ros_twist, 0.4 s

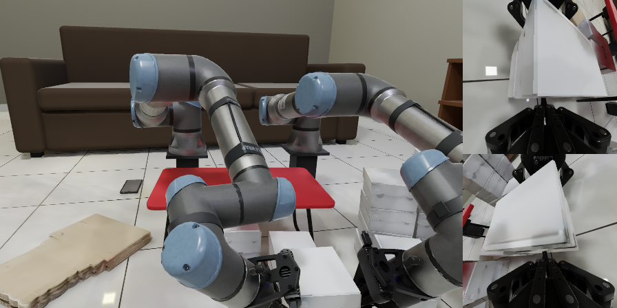R 740 -55 109, -38 57 -73, 87 -6 -50, 0. L 750 83 115, -48 -35 -80, -87 5 50, 1. Camera 1203 -216 569, -95 12 -28, 12 99 1

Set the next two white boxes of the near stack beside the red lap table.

right_twist: {linear: {x: -0.004, y: 0.000, z: -0.059}, angular: {x: 0.00, y: 0.00, z: 0.00}}
right_gripper: {position: 0.000}
left_twist: {linear: {x: -0.002, y: 0.000, z: -0.059}, angular: {x: 0.00, y: 0.00, z: 0.00}}
left_gripper: {position: 0.000}
